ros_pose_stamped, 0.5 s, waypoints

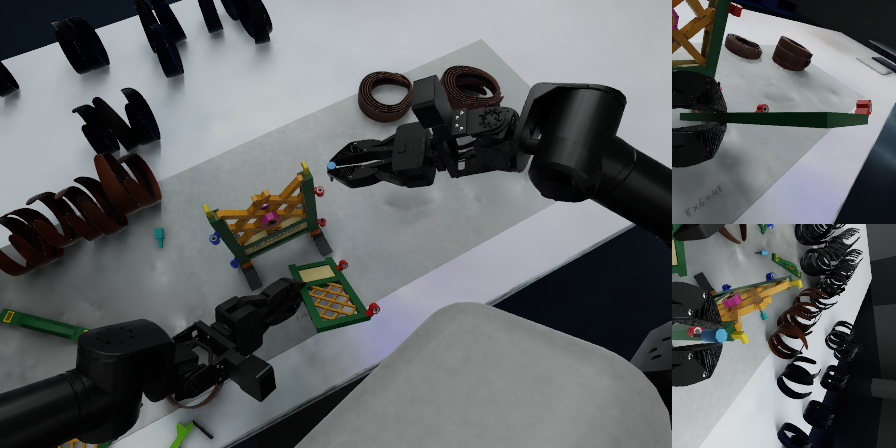R 469 -128 290, 50 71 -50, 82 -58 0, 14. L 348 4 136, 22 -84 -49, -62 27 -74, 10. Camera 165 21 872, 34 -17 -93, -44 -90 0
right_pose: {position: {x: 0.4690, y: -0.1279, z: 0.2905}, orientation: {x: -0.768, y: -0.398, z: -0.447, w: 0.230}}
right_gripper: {position: 0.0137}
left_pose: {position: {x: 0.3483, y: 0.0037, z: 0.1358}, orientation: {x: 0.340, y: -0.794, z: 0.498, w: 0.076}}
left_gripper: {position: 0.0101}

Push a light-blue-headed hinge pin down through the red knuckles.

right_pose: {position: {x: 0.4667, y: -0.1336, z: 0.2979}, orientation: {x: -0.769, y: -0.401, z: -0.440, w: 0.232}}
right_gripper: {position: 0.0000}
left_pose: {position: {x: 0.3431, y: -0.0057, z: 0.1347}, orientation: {x: 0.401, y: -0.755, z: 0.512, w: 0.084}}
left_gripper: {position: 0.0000}
